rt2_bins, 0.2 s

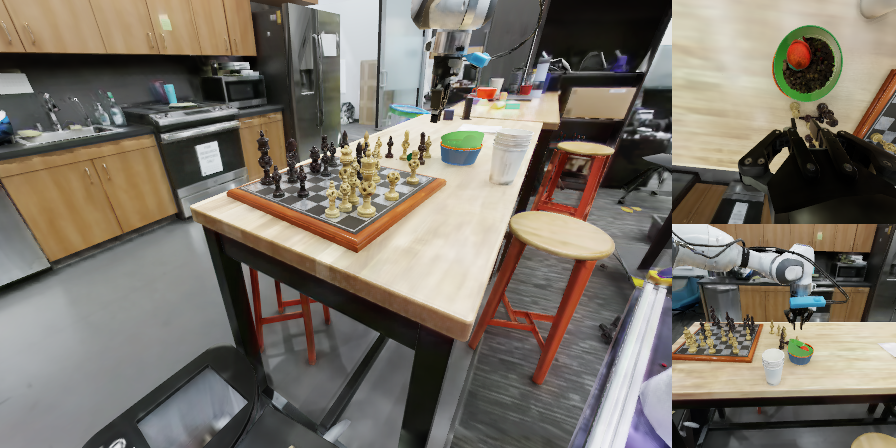R 630 -417 123, 7 0 -100, -32 95 -2, 30. Camera 156 423 273, 65 -58 -49, -68 -74 -2

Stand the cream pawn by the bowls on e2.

0 128 128 128 129 127 128 166
